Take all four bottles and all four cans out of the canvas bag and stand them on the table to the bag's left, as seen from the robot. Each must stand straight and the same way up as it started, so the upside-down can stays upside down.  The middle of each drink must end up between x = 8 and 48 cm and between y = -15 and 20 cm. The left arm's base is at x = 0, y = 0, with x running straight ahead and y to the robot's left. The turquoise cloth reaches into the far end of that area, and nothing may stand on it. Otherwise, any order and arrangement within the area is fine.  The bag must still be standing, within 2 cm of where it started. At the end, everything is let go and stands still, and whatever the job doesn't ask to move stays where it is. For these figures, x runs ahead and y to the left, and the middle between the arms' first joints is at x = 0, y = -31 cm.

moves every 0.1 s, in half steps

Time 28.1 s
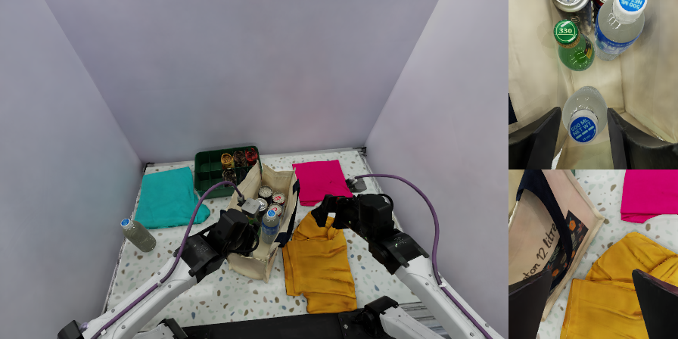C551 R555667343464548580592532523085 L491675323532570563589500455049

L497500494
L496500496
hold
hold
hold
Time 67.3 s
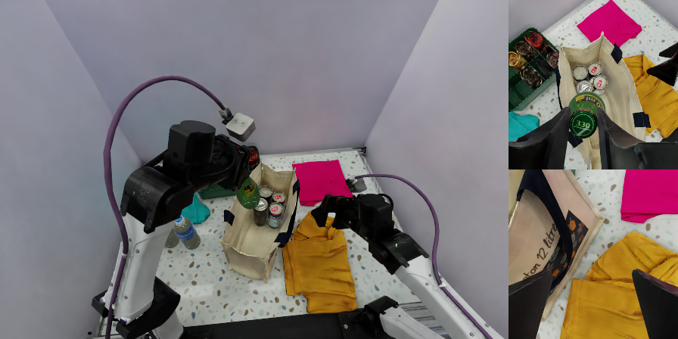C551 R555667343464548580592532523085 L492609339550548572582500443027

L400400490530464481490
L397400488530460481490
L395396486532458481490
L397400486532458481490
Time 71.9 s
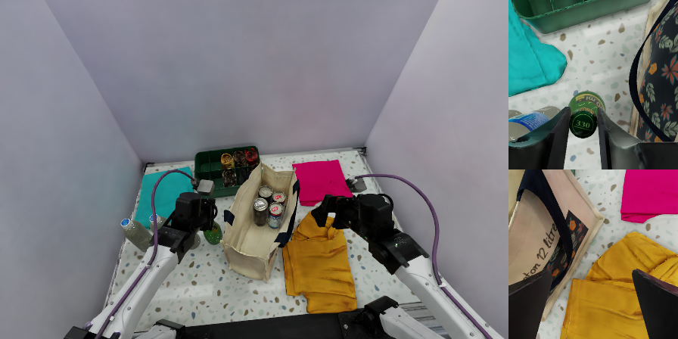C551 R555667343464548580592532523085 L458680345511564576599500485027

L502494500
L502494500
L502494500
L502494502
L502494502
L502494502
L502494502
L500494502502500500523
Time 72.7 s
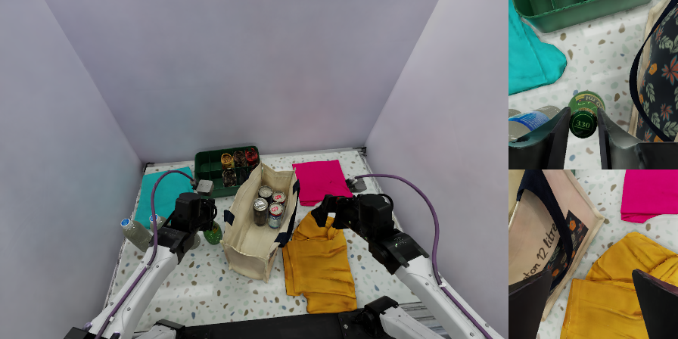C551 R555667343464548580592532523085 L458680345511563577599500486028

L500494502502500500523
L502494502500500500521
hold
L501464494
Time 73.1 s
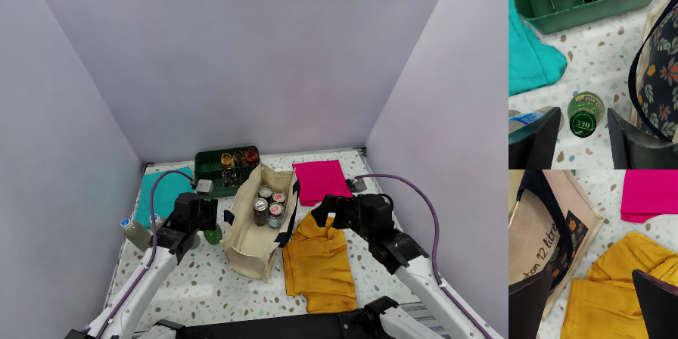C551 R555667343464548580592532523085 L458679345511563577599499486049

L501428488
L515388487498500502508
L528370483498500502508
L544384480494498503514
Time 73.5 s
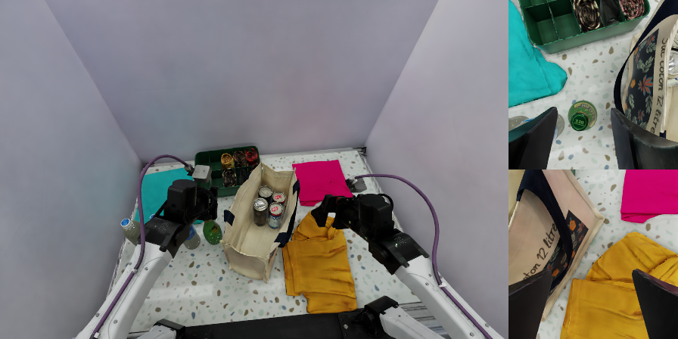C551 R555667343464548580592532523085 L462657346514556582599498485058

L550412483485496505509
L553462489479492508509
L555496493477490510500
L561520494479490512500
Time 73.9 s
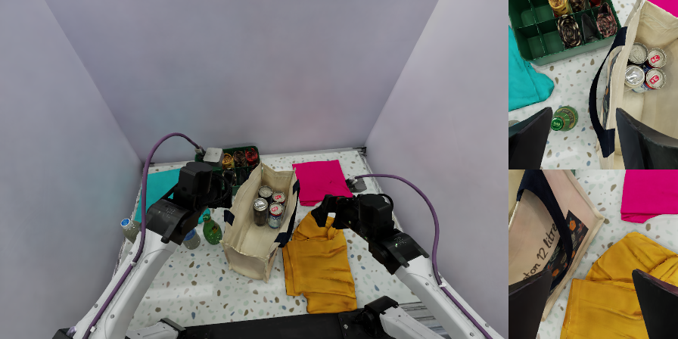C551 R555667343464548580592532523085 L474644346515557581599497484068

L565524496483490510500
L568522503489488509500
L568520507491488509500
L567516509493488507500
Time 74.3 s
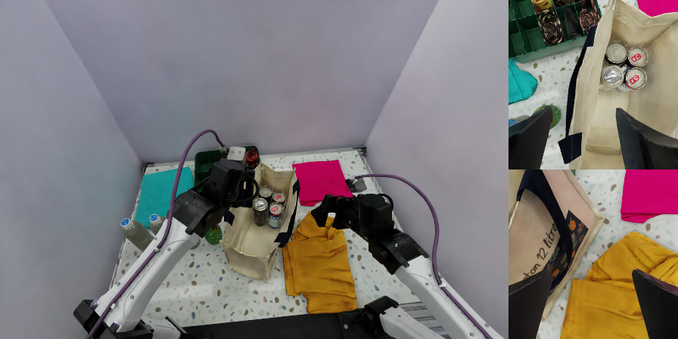C551 R555667343464548580592532523085 L488645347514560579599497484068

L569516513495488508500
L569520513495488508500
L569524513495490510500
L563540514495490510500
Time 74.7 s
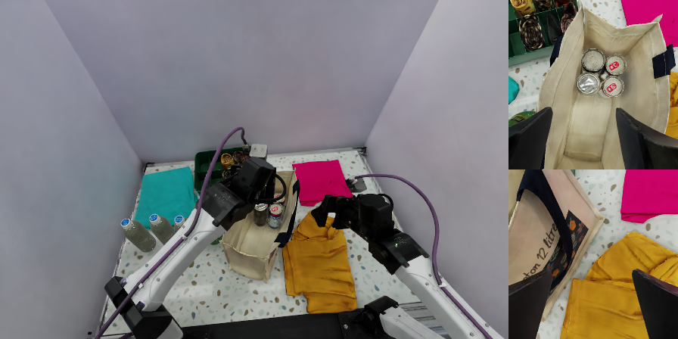C551 R555667343464548580592532523085 L502645349514560579599496486068

L555558515495490512500
L533580515495490512500
L518588520497492508500
L504596522501492506500
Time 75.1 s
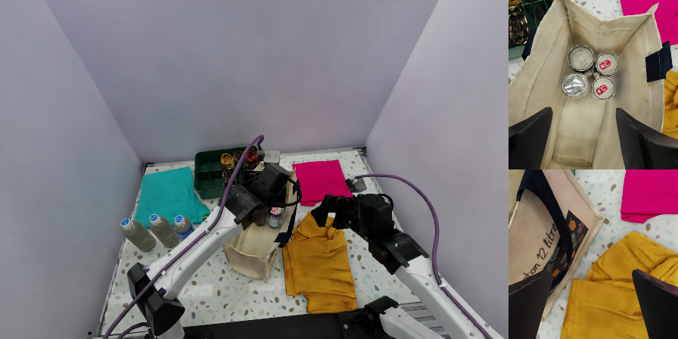C551 R555667343464548580592532523085 L508653351511562578599498487068

L498598524501494506500
L496562520504496504500
L494542525508496501500
L487534529508496501500
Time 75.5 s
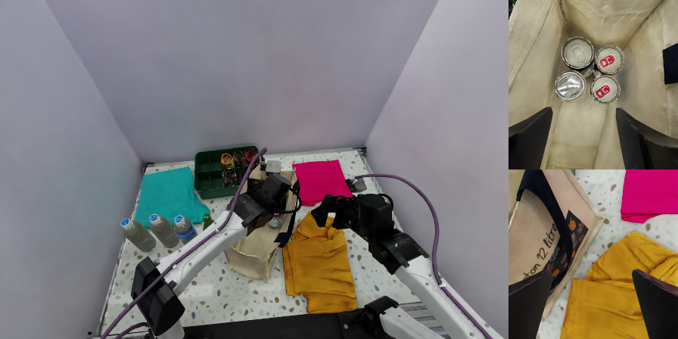C551 R555667343464548580592532523085 L509667353510563577599499488068

L481546528504496502500
L480538522504498504500
L484530521
L487528515501502506500
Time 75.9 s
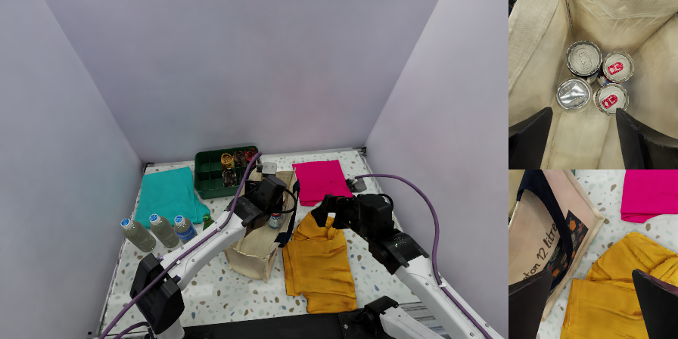C551 R555667343464548580592532523085 L507672356509561579600498491068

L487526513499502506500
L487526511499502506500
L487532509497502508500
L485536507497504510500
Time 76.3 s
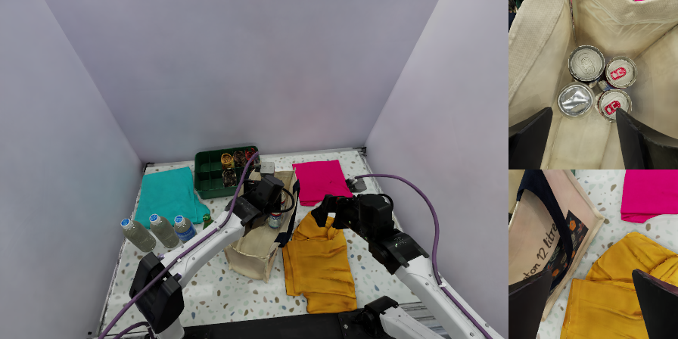C551 R555667343464548580592532523085 L506673358509560580600497491068

L487534507497504510500
L487534505495504510500
L490530503495504510500
L490528501495504510500
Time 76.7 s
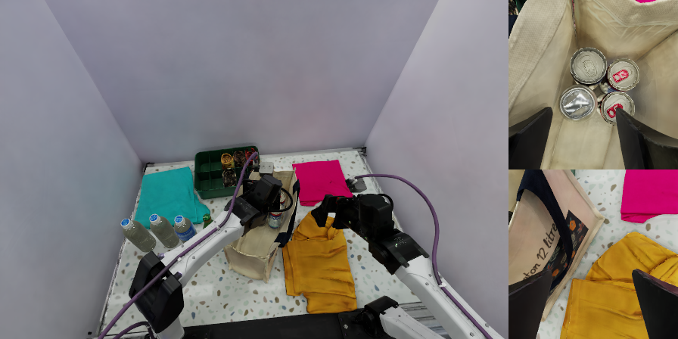C551 R555667343464548580592532523085 L506674359509560580600497491068

L492528499495504510500
L490530499495502510500
L490530499495502510500
L490530497493502509500
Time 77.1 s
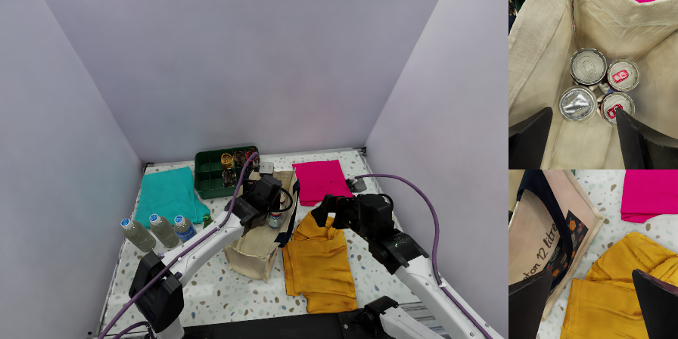C551 R555667343464548580592532523085 L506674359509560580600497490068

L490526497495502510500
L494520499495502508500
L496516498495502506500
L498510498
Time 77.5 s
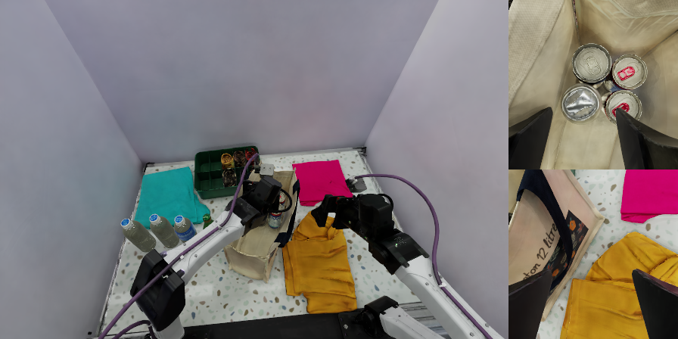C551 R555667343464548580592532523085 L505677359508561579599500490068

L498504498
hold
hold
L495512506
L493522513
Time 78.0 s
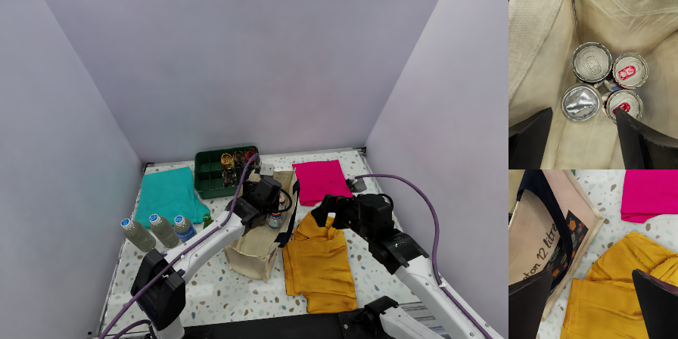C551 R555667343464548580592532523085 L504678359508562578599500489068

L492528517
L496524516
L501518514
L503512512
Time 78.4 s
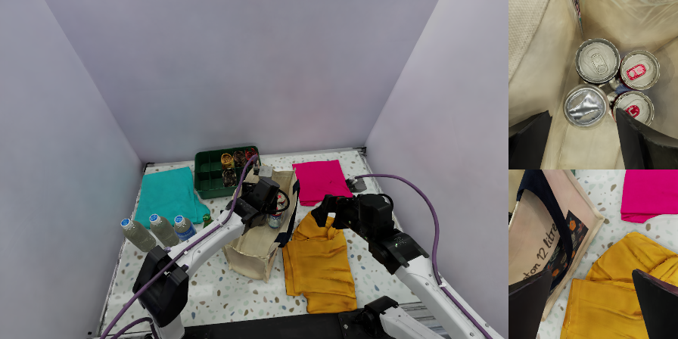C551 R555667343464548580592532523085 L503682360508563577599501489068

L503512512506498497500
L503516512
L503516512
L503514512
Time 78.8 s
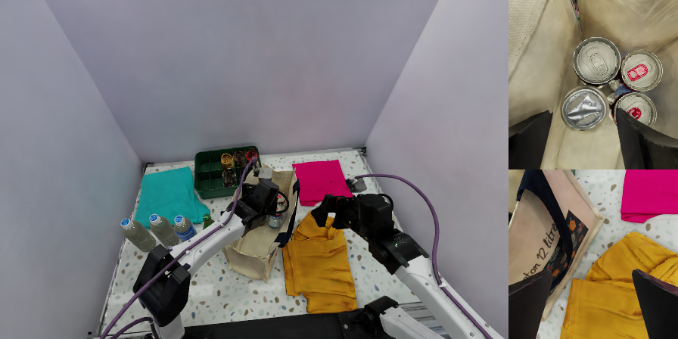C551 R555667343464548580592532523085 L504684360508563578599501489068

L501512510
L501510508
L499508508
L499506508
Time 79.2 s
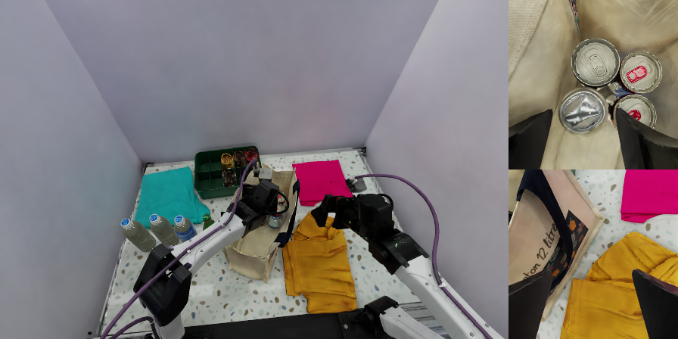C551 R555667343464548580592532523085 L504685361509562578599500489068

L499506506
L497506506
L497504506
L497502506
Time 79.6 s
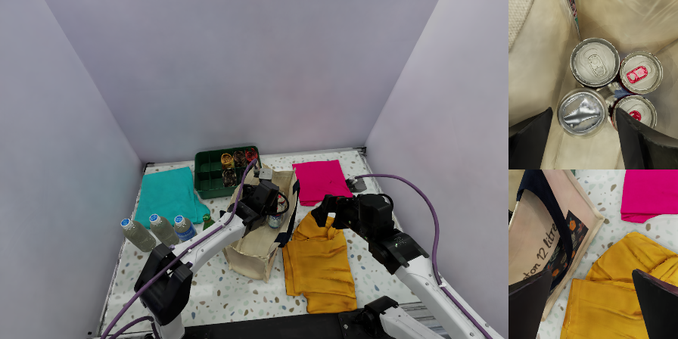C551 R555667343464548580592532523085 L504686361509562578599500489068

L498500504
L498498504
L496498504
L496498504
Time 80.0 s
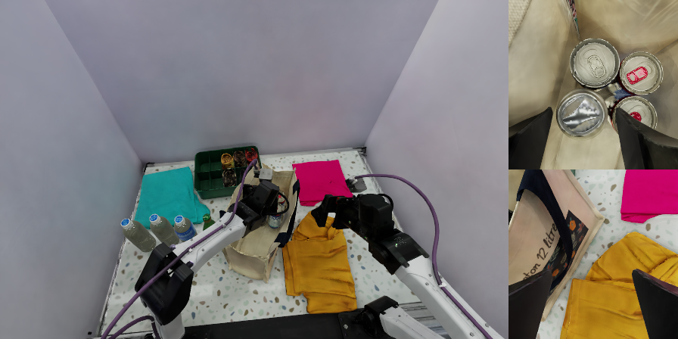C551 R555667343464548580592532523085 L504686361509562578599500489068

L496498502
L496498502
L496498502
L496498502
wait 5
L500498500500500502490
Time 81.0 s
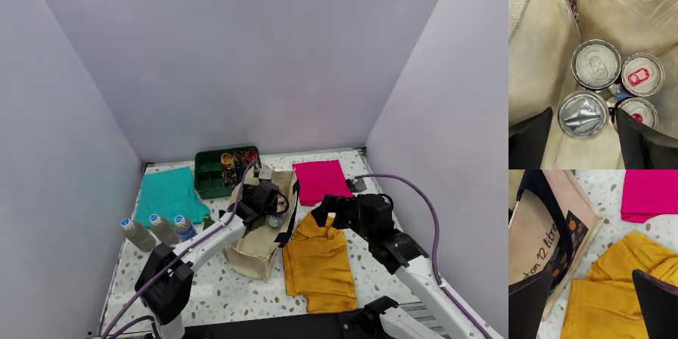C551 R555667343464548580592532523085 L504686362508561579599500490067

L500500500500500502490
L500500498498502500460
L504500496498502500460
L504500496498502500460
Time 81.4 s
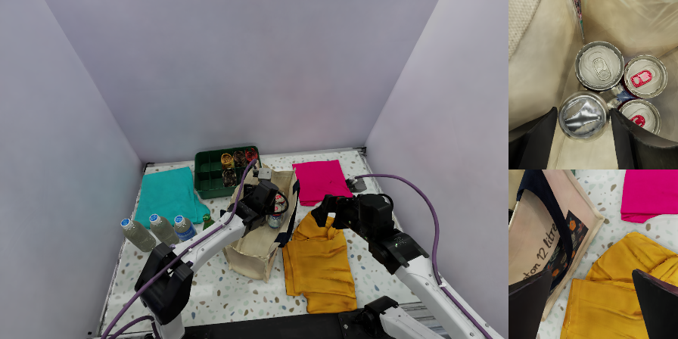C551 R555667343464548580592532523085 L503686362507561579600501491057

L504502496498502500460
L509466507507502495460
L514430517515500489490
L513384511515500489490
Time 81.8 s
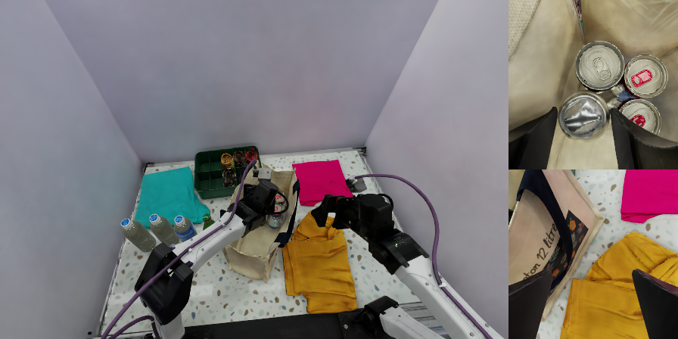C551 R555667343464548580592532523085 L503686362507562579600501491056

L511336507515500489490
L513342509517500488490
L510324499517502486490
L504324482515504487490
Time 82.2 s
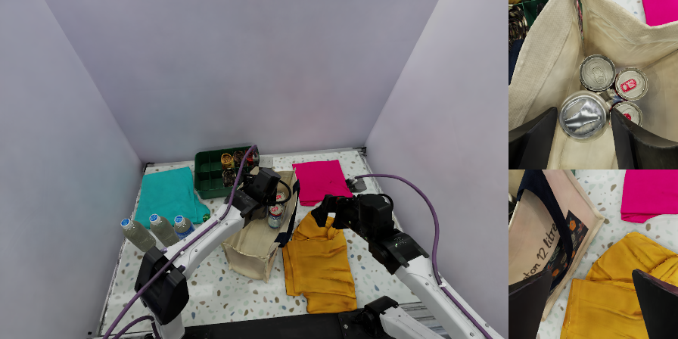C551 R555667343464548580592532523085 L504673363507561579600501491056

L502346480513504489490
L510326477517514488490
L511320471515526487490
L511346471513524489490
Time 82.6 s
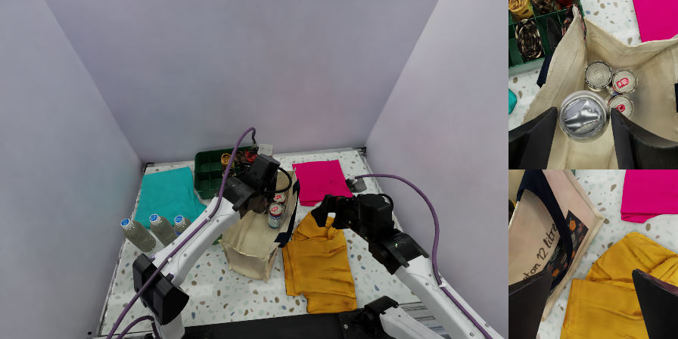C551 R555667343464548580592532523085 L503654361510561579599501486056

L521344474515536487490
L523362474513544491490
L523362468511554493490
L525354470515560491490
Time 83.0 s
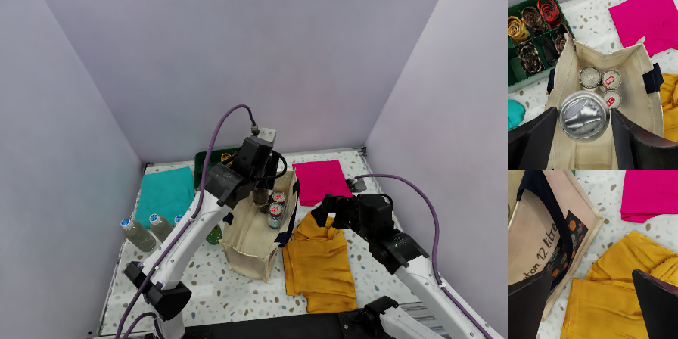C551 R555667343464548580592532523085 L504636358524558578595500470056

L524360462519562488490
L521370454523562488490
L515378445525562486490
L514376443530560483490
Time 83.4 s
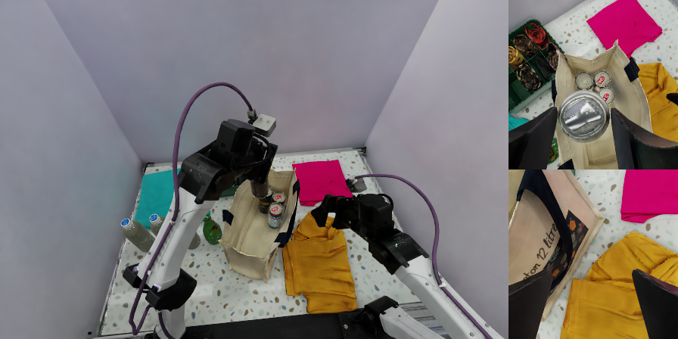C551 R555667343464548580592532523085 L503622354543554573586501449056

L496384441528548481490
L478396438524534482490
L472402437522524484490
L455404429519508486490
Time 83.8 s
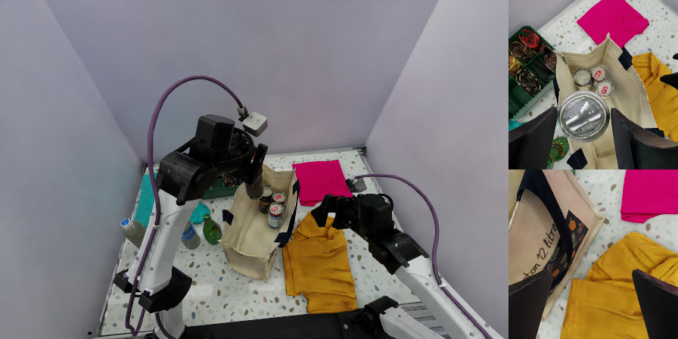C551 R555667343464548580592532523085 L498618350551554568580501440056

L445410428517496488490
L444416432515492487490
L434428437513484489490
L425440445509478491490
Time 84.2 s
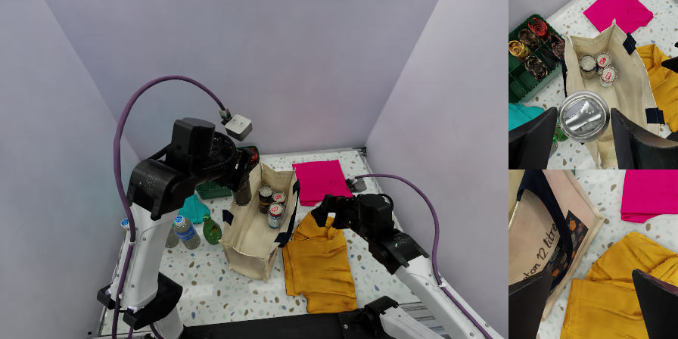C551 R555667343464548580592532523085 L488614342546555569583502444056

L425448449507476493490
L423450448507476491490
L421450446509474489490
L421446444511474489490
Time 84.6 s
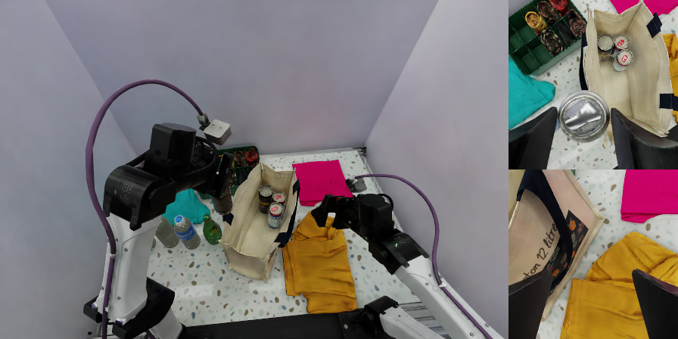C551 R555667343464548580592532523085 L477615338535561571589502454056

L419444440513474487490
L423446444515476487490
L427454449515478487490
L427462449517478488490
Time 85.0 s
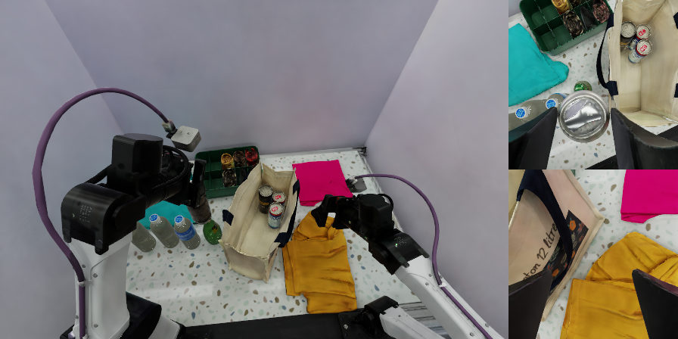C551 R555667343464548580592532523085 L462613330524562575595502468056

L430468451517478490490
L436470458519480490490
L440474472525484490490
L443488482525484490490
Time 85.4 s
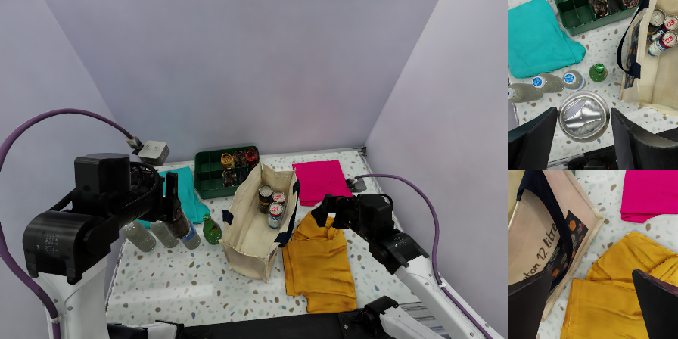C551 R555667343464548580592532523085 L446617321509565575599502486056

L449494491527488493490
L457494504531492495490
L460494516534496497490
L462500522534498497490
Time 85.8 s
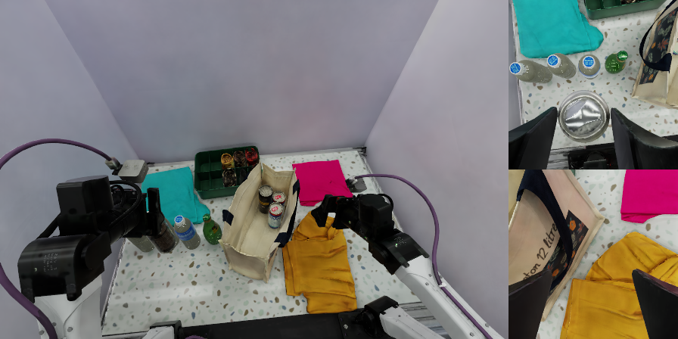C551 R555667343464548580592532523085 L434627316499567575600501500056

L459502524534498499490
L459500526534498501490
L461498526534500503490
L459498528534500505490
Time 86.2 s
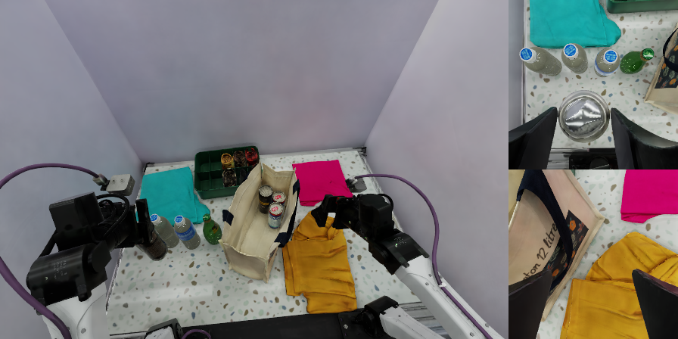C551 R555667343464548580592532523085 L424637314492567574599500510056

L455500528533498507490
L455502528533498507490
L453502528533498509490
L451502529533498511490
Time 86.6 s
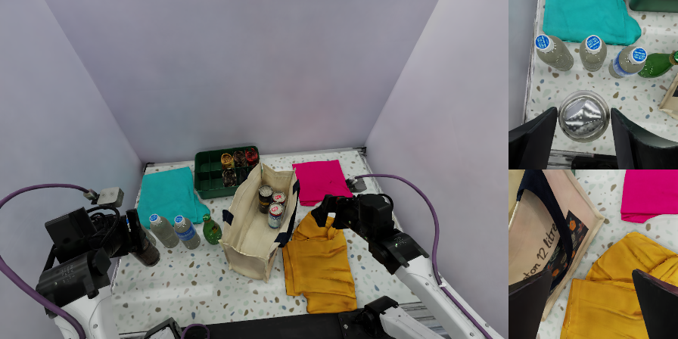C551 R555667343464548580592532523085 L415647312485567573598500521056

L449498531531500511490
L447500531531498513490
L443500531531498513490
L445502531531498515490
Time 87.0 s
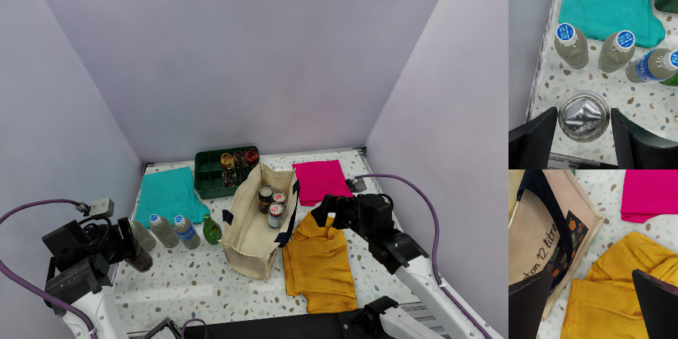C551 R555667343464548580592532523085 L405658311477567571595500530056

L443500531531498515490
L439498532531498517490
L439496532530498519490
L440502534528498519490
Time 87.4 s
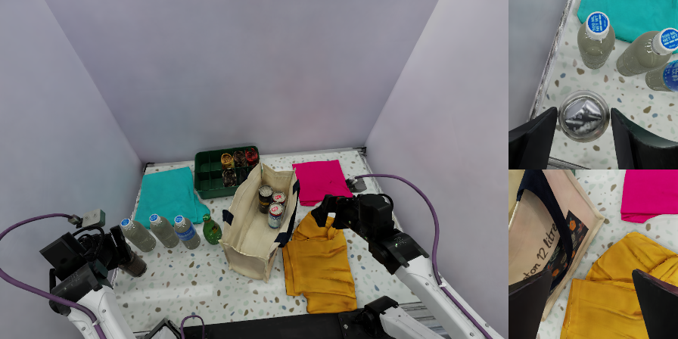C551 R555667343464548580592532523085 L396667309470566569592500539056

L444510537528500519490
L448514537526502519490
L456520540526506519490
L466514543526510519490
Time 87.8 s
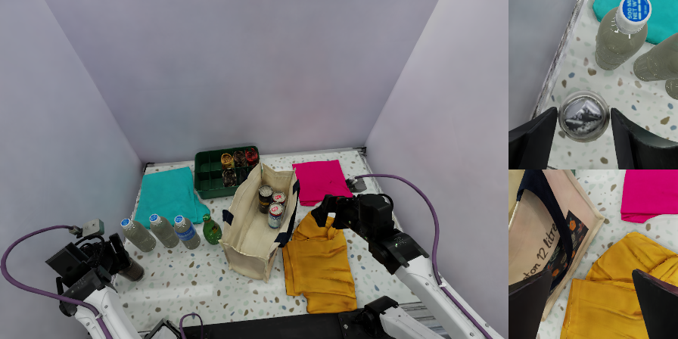C551 R555667343464548580592532523085 L390679308466566567589500545056

L476494544526512519490
L482480544526514519490
L484472545528514519490
L490476539525514516490
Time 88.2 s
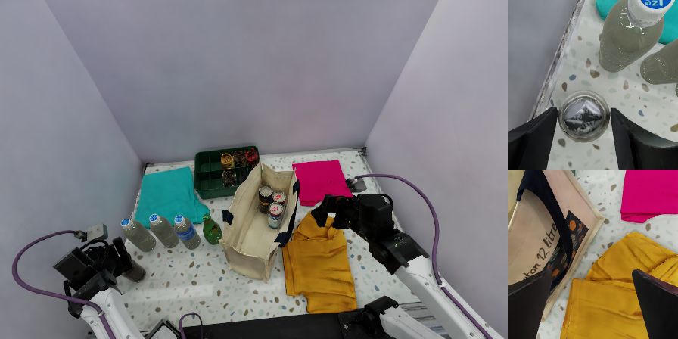C551 R555667343464548580592532523085 L389686308466565568589501545056

L495480534519512512490
L499476530517512510490
L501476528515512508490
L503482526514510505490
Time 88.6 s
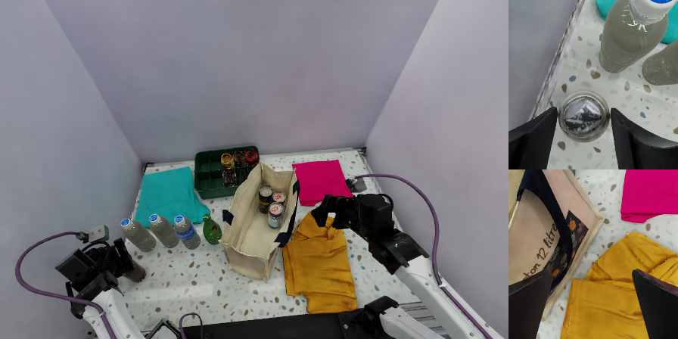C551 R555667343464548580592532523085 L389687309465564569590501544056

L506486523512510503490
L508492521510510501490
L508492521510510501490
L510494519510510499490
L510496519508510499490
L510496519508510499490
L510494519508510499490
L510494519508510499490
L510496519508510499490
L510496517508510499490
L511496515508508499490
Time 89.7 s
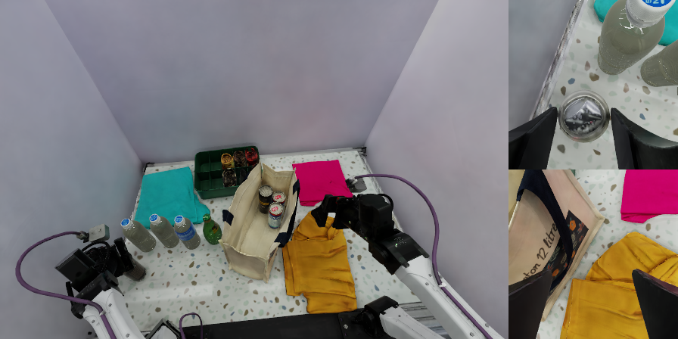C551 R555667343464548580592532523085 L389687309466563570590501543056

L509496511506506499490
L507496507
L506496505
L502496502
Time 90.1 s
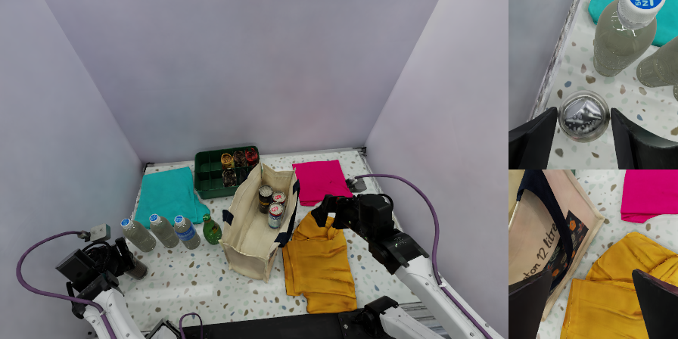C551 R555667343464548580592532523085 L390687311468562572591499540056

hold
hold
hold
hold
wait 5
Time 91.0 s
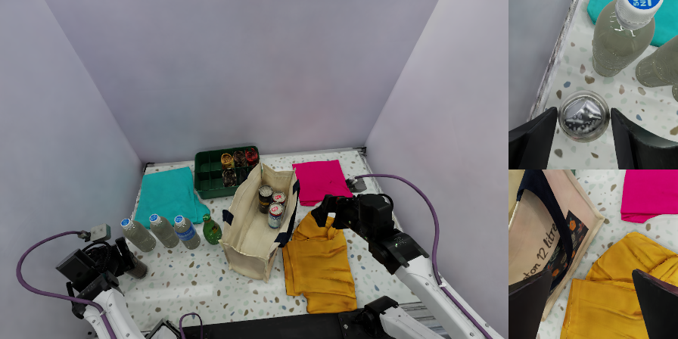C551 R555667343464548580592532523085 L390687311469562572592499540056

L500496500500498500514
L500496500500498500513
L498496500500498500512
L498496498
